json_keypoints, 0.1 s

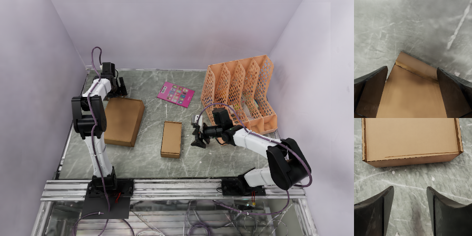R 226 -77 74, 13 83 -54, 99 -16 -1, 56. L 488 349 64, 50 17 -85, 31 -95 -1, 84. Camera -186 43 943, 52 -4 -85, -1 -100 4
{"right": {"points": [210.2, -176.0, 139.5, 188.4, -70.5, 74.4, 263.4, -82.6, 73.9]}, "left": {"points": [428.7, 328.4, 166.5, 504.6, 299.5, 64.0, 472.2, 398.2, 64.8]}}

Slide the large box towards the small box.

{"right": {"points": [210.2, -176.0, 139.5, 188.2, -70.5, 74.3, 263.6, -82.7, 73.9]}, "left": {"points": [425.7, 325.0, 155.8, 495.6, 293.0, 50.1, 466.0, 392.3, 51.2]}}
